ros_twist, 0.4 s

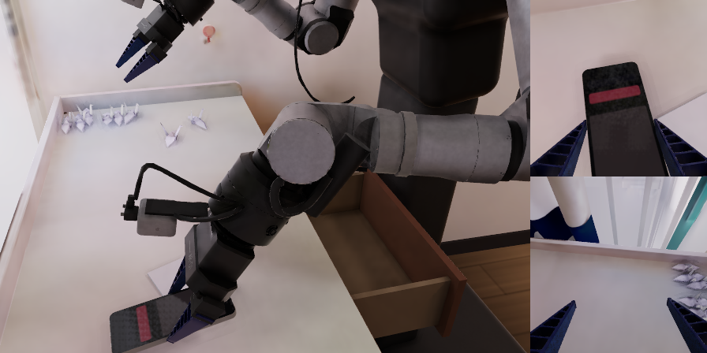R 533 -204 189, 79 15 -60, 17 -99 -3, 103. L 491 344 54, 62 -1 -79, -9 -99 -6, 78. Camera 478 771 516, -21 -82 -53, -97 24 0

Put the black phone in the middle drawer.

right_twist: {linear: {x: 0.000, y: 0.000, z: 0.000}, angular: {x: 0.00, y: 0.00, z: 0.00}}
right_gripper: {position: 0.103}
left_twist: {linear: {x: -0.191, y: -0.119, z: -0.013}, angular: {x: 0.03, y: 0.17, z: -0.94}}
left_gripper: {position: 0.038}
